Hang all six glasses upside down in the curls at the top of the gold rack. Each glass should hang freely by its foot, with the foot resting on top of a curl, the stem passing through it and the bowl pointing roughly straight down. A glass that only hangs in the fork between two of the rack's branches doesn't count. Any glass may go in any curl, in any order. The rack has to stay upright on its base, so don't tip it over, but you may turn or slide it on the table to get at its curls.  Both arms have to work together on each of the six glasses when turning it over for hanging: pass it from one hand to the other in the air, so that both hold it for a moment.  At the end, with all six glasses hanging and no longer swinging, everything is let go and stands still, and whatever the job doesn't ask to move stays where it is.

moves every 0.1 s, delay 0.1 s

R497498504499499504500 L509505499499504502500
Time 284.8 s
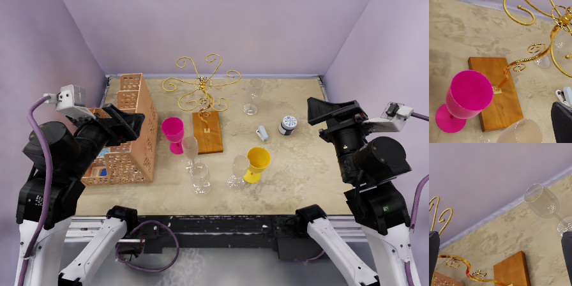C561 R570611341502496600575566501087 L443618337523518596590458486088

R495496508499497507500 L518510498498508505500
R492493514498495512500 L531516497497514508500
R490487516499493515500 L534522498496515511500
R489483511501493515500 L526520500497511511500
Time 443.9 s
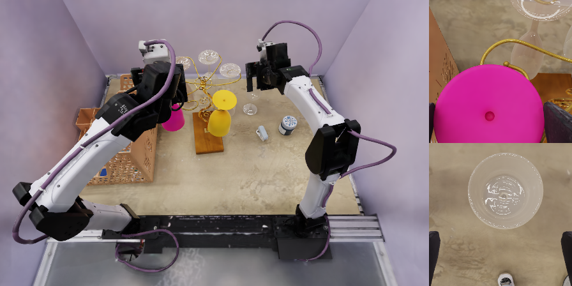C561 R545664411484566573598501521087 L464621366486536592599499516075

R500498506 L496499499
R499499502
R500499500
hold
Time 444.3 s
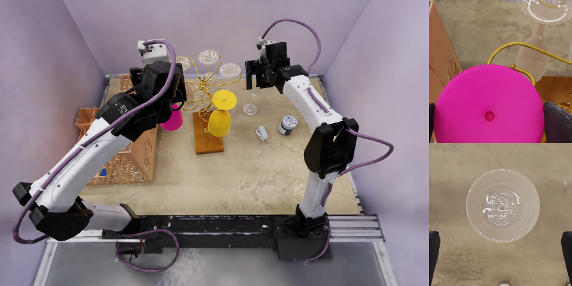C561 R545664413485564575598500520087 L463621366483535592598500518075

hold
hold
R501512501498500500500 L506500502499500501490
R502523503 L513501505
R502531507 L521500509498500502490
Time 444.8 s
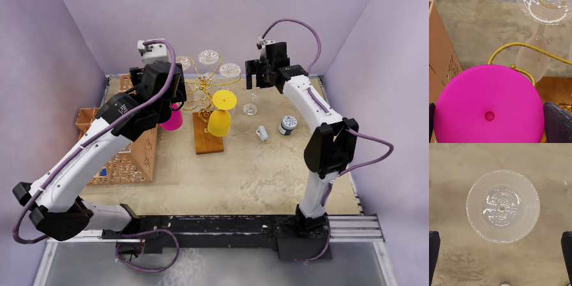C561 R544664413485564575598500519087 L463620366483535592598500518075

R501539509497500500500 L526505512497500502490
R501540509496499500500 L525508515496499503490
R501538509497499500500 L522508516497499502490
R500533507 L513507520497500502490
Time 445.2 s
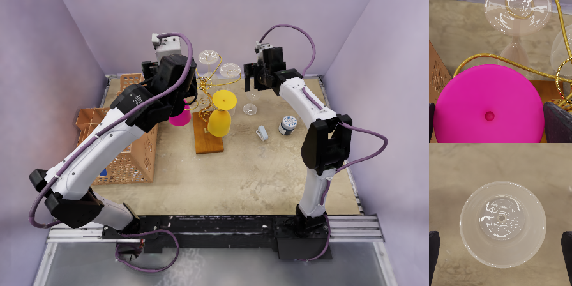C561 R544672417485565575598500519087 L471619370484535592599500517075

R499530506 L507506525497501502490
R498527506 L501505525497501503490
R498528506 L497504526496502502490
R499528504497498500500 L495505523496503502490
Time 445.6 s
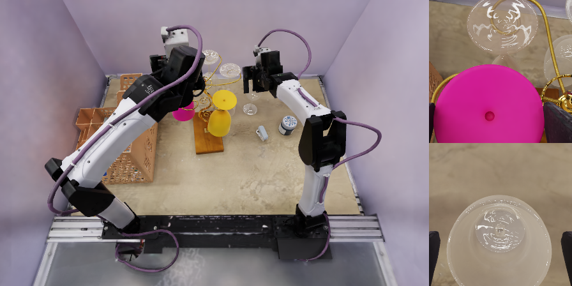C561 R544677420486564575598501518087 L473619376482536592598501519075

R499527503497498500500 L494504521497504501490
R500521500497498500467 L490505514497504501490
R500515498498498500467 L488505510498504501490
R499509497499498500475 L489506507498504501490
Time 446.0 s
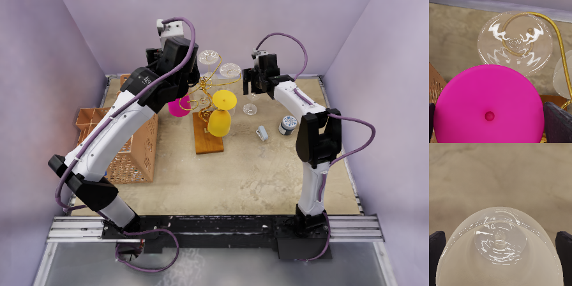C561 R543682422486565575598501518074 L469620381481537591598502520075

R499506497499498500486 L488507504498504501490
R498504498499498500486 L487506501499504500490
R497502498500498500486 L487503500500504500490
R497495498 L487501497501504499490
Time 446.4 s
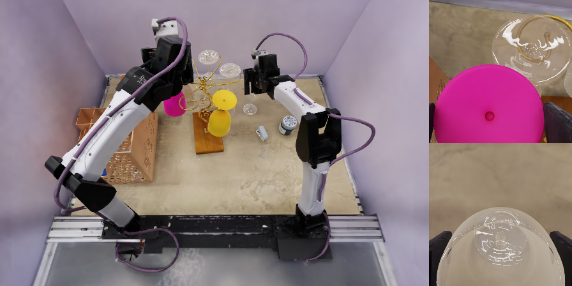C561 R543682422486565575598501518069 L465621383481539590598503519075

R497488498 L489500496501504499490
R498477498 L491502493501504499490
R498466499 L493502491501503500490
R499460498 L496503488
